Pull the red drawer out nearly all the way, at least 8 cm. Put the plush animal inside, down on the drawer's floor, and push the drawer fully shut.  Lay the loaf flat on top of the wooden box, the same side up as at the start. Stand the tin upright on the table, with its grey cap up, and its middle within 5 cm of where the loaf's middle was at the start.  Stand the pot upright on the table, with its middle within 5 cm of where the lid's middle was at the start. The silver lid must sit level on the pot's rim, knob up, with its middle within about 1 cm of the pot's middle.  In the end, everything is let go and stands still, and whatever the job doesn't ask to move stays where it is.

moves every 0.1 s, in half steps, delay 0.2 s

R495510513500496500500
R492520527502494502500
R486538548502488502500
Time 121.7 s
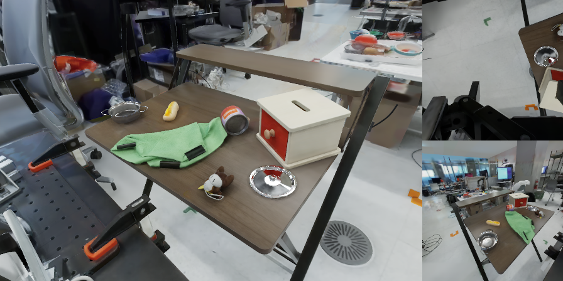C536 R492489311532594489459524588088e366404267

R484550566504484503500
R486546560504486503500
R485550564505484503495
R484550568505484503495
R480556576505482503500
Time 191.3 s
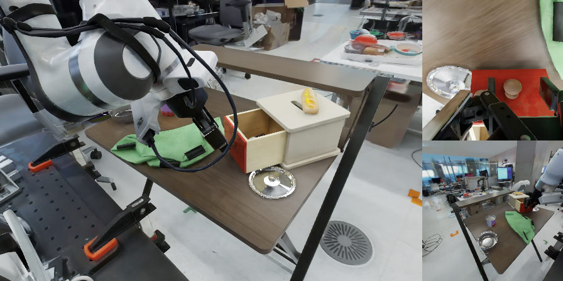C536 R501586368544588516467499594055e420443337

R598510532
R590512529
R586514530
R569514522
R561516521495498497500
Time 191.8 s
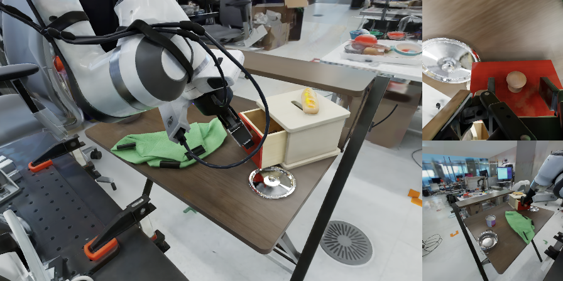C536 R515586373546587518468498595055e426447336

R555516519494498499500
R551516519494496499500
R547516518494496499500
R546514514494496499500
R543514511494496499500
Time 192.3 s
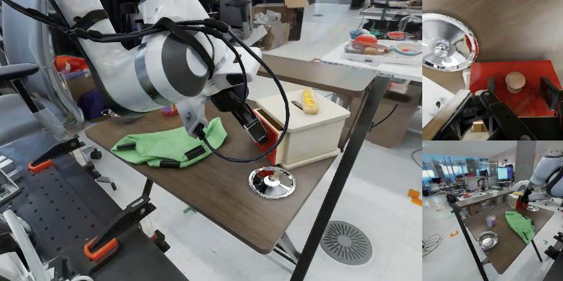C536 R521586375547587518468498595055e431449334

R540514512496496499500
R541514510
R537516510
R531516506494496499500
R525516505494498499500
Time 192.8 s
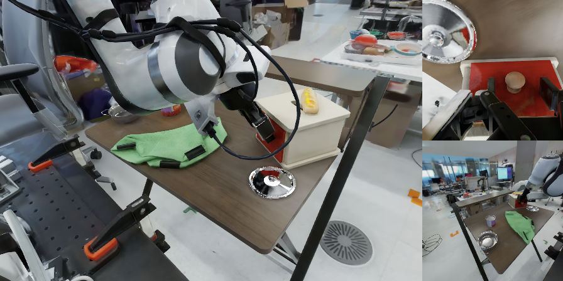C536 R525586377547586518468497595055e433451332

R521514506494498499500
R519514506494498499500
R520514504494498499500
R518512504
R514508503
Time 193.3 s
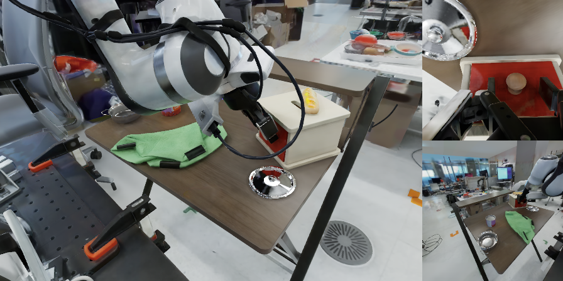C536 R527587377547587517468499595055e434452332

R508506502
R506500501
hold
hold
hold
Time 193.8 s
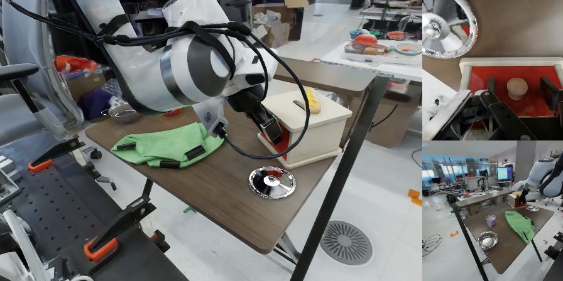C536 R529588377547587516467500594055e435454332

hold
hold
hold
hold
hold
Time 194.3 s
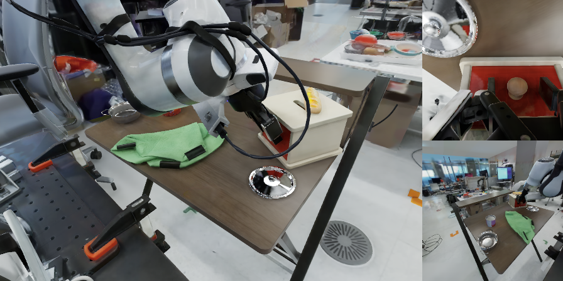C536 R529588377547587516467500594055e435453332

R496498499
R474484489
R451470478500498502500
R446462452493492515500
R447456428486486528500
R467458412482482539500
R487456405481480543500
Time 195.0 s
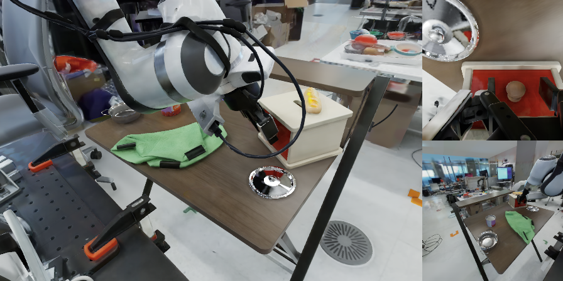C536 R524587375542590514465501594055e436449327

R496460428488484530500
R498474440489484526500
R489494455487484526500
R487504463486484528500
R493504476492490521500
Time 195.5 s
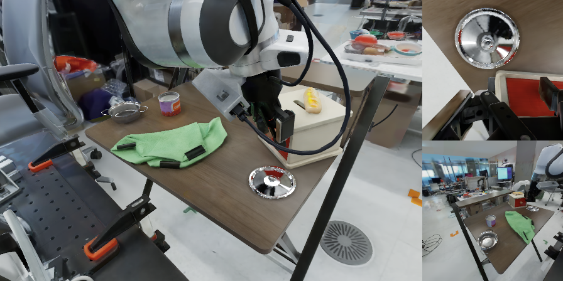C536 R525581360520598508456501590055e446439304

R499504477492492517495
R499508477493494515495
R498512479493494515500
R502512480493496513500
R504514482495496513500
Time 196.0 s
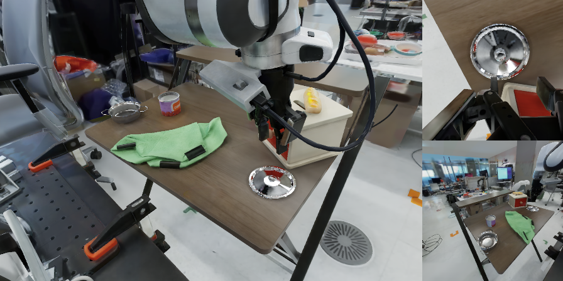C536 R524579355508600503450501587050e448439297

R504516482495496513500
R504516482495496513500
R504516489496498509500
R503516495497500505500
R500518498
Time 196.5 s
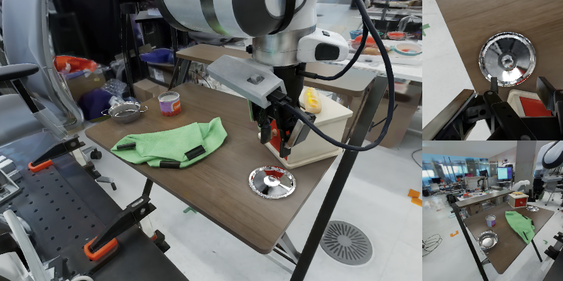C536 R525578351501600501447500585050e449440296

R498518500
R498518500
R500516498
R500514500
R502510500
